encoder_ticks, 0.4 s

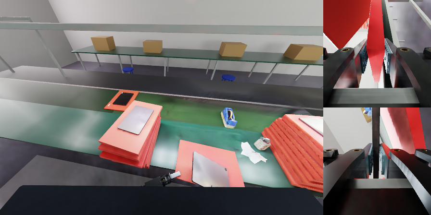R joints -109 72 -74 -97 113 -120, 241 -265 89, 97 -26 0, 10 41 -91, 10. L joints 76 81 -45 -26 -52 92, 332 -100 11, 35 -94 0, 0 0 -100, 21. Torso joints 288. Base. Camera 108 2 771, 76 0 -65, 1 -100 0
805,2871,1209,941,3332,682,10,2909,2969,1534,1753,1459,3091,21,288,0,0,2048

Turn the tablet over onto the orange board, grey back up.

816,2909,1284,965,3330,611,0,2911,2974,1542,1753,1456,3089,0,288,0,0,2048
